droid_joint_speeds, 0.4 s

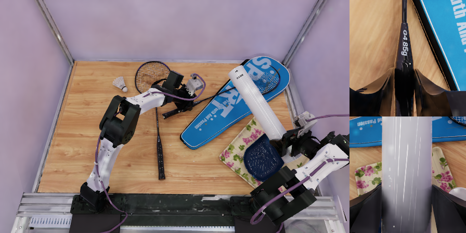R joints -57 65 54 -77 -66 -88, 208 -369 201, 77 47 -42, 52 -86 -1, 64. L joints -33 134 100 -14 26 19, 451 -55 33, 28 -69 -67, -89 -44 9, 26. Camera -162 14 982, 50 0 -86, 1 -100 1

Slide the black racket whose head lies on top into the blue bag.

[0.00, 0.00, 0.00, 0.00, 0.00, 0.00, 0.50, -0.04, 0.08, 0.10, 0.01, 0.00, -0.02, 1.00]
